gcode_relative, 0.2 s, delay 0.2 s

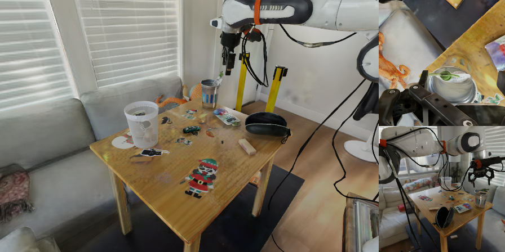R 701 -226 190, 13 -19 -97, -57 79 -22, 87. Camera 326 588 444, 49 -70 -53, -82 -58 0

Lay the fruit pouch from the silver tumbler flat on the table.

G91 G1 X4.2 Y-1.3 Z-0.1 A-0.2 B-0.2 C0.5 S88.2
